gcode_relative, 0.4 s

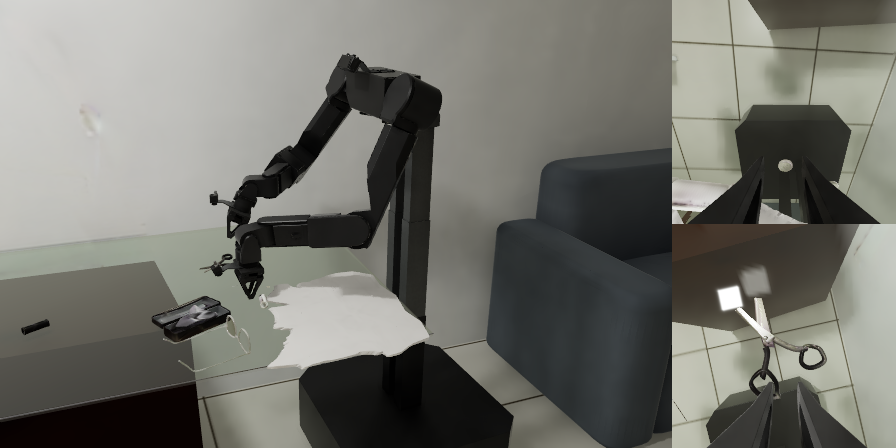R 533 -197 101, 41 -11 -91, -26 -97 0, 19. L 543 62 12, 1 -1 -100, 1 -100 1, 29. Base. Camera 918 1635 805, -35 -87 -34, -93 38 0

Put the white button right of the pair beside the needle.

T1 G91 G1 X0.0 Y0.0 Z0.0 A0.0 B0.0 C0.0 S18.9
T2 G91 G1 X-0.8 Y2.2 Z0.9 A0.2 B-0.2 C0.1 S0.0
